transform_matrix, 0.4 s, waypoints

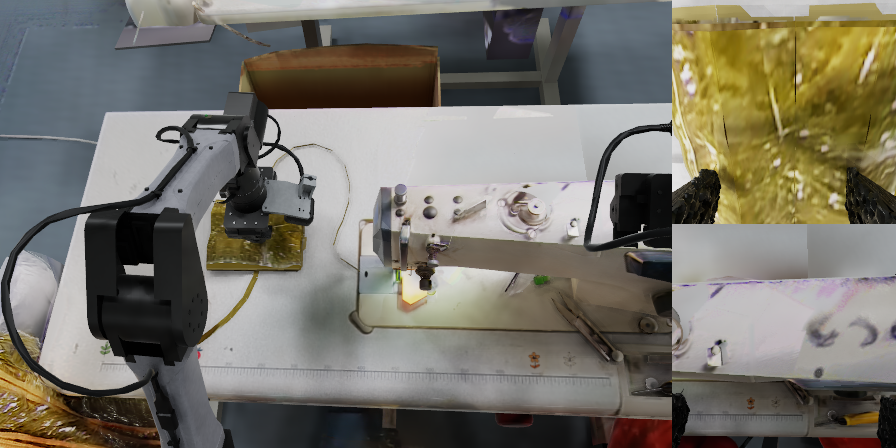R 272 -278 314, 45 -1 -89, -3 -100 -1, 94. L 391 213 39, 1 2 -100, -100 0 -1, 62. Camera 0 -6 864, 42 10 -90, 5 -99 -9
right matrix: 0.890 -0.029 0.455 0.272 -0.029 -1.000 -0.005 -0.278 0.455 -0.009 -0.891 0.314; gripper: 0.094
left matrix: -0.004 -1.000 0.011 0.391 -1.000 0.004 0.025 0.213 -0.025 -0.011 -1.000 0.039; gripper: 0.062

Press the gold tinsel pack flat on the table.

right matrix: 0.890 -0.029 0.455 0.272 -0.030 -1.000 -0.005 -0.278 0.455 -0.009 -0.891 0.314
left matrix: -0.004 -1.000 -0.007 0.385 -1.000 0.004 0.007 0.215 -0.007 0.007 -1.000 0.025; gripper: 0.063
